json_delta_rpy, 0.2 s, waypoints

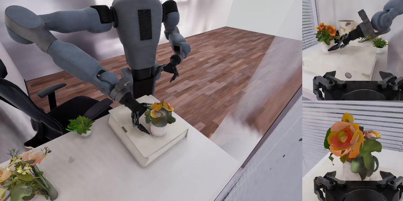R 520 -135 98, 75 47 -47, 54 -84 1, 103. L 253 31 143, 52 -80 -32, -84 -54 0, 103. Camera 903 -339 592, -71 33 -63, 42 91 0

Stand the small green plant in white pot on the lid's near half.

{"right": {"position": {"x": -36.4, "y": -20.5, "z": 6.9}, "rotation": {"roll": 0.2, "pitch": 0.3, "yaw": 0.2}}, "left": {"position": {"x": 0.1, "y": 0.0, "z": 0.1}}}
